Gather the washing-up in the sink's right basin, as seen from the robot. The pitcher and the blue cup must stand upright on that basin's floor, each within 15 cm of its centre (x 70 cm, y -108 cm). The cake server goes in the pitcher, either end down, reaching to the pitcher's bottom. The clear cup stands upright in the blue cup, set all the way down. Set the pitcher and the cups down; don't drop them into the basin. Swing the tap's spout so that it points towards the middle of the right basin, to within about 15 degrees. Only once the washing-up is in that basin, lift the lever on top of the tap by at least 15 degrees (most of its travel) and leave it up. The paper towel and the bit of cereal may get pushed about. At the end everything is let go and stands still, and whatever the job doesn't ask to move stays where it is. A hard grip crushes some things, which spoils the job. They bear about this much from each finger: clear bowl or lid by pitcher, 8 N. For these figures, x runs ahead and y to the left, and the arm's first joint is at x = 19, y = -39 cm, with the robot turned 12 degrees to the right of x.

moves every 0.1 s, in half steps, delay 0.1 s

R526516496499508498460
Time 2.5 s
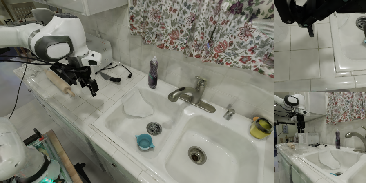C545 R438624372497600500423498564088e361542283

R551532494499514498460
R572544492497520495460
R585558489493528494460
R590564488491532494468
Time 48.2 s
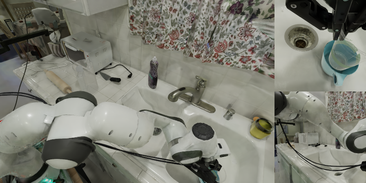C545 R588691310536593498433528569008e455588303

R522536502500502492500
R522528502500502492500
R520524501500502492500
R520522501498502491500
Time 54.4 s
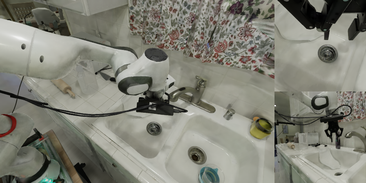C545 R519640356506599515401504514040e405542308

R399466532502486500500
R401470532502488500500
R400474534502488500500
R400476534502490499500
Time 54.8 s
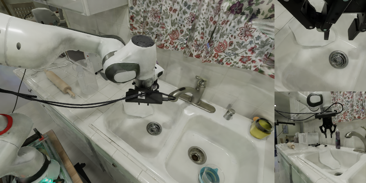C545 R507633363504599515400502509040e395540310

R400478536502490499500
R400480534500492498500
R398482534500492498500
R398484534
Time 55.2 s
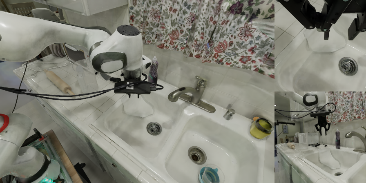C545 R493627371502599516400502503040e384539311

R400486534502496499500
R403488533
R403490533502498499500
R405490533500498498500
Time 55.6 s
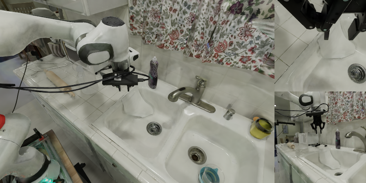C545 R480623378501599516400502500040e375538311

R405492533500498498500
R404492535500498498500
R407494534502498499500
R407496534502498499500
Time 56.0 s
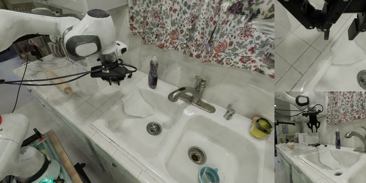C545 R467620386501599516400501498040e367539310

R409498532500498498500
R411498533500498498500
R411498533
R411498535502498499500
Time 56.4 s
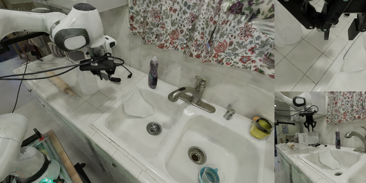C545 R455617393501599516400502495040e360540308

R413500533
R413500533502498500500
R413502533
R415502534500498500500
